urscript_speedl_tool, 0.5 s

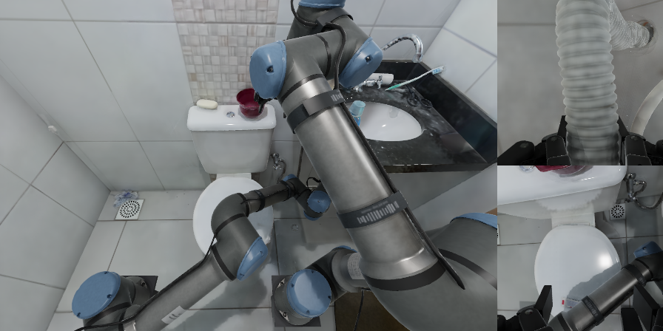R 81 387 515, -18 97 18, 98 19 -4, 74. L 470 680 592, 65 1 76, -76 -12 64, 41. Camera 1300, 2 78 62, 100 -2 0

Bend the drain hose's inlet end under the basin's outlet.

speedl(in_tool([0.000, 0.000, 0.000, 0.00, 0.00, 0.00]), a=5) # right
rq_move(40) # right
speedl(in_tool([-0.052, 0.018, 0.014, 0.02, -0.27, 0.24]), a=5) # left
rq_move(255) # left
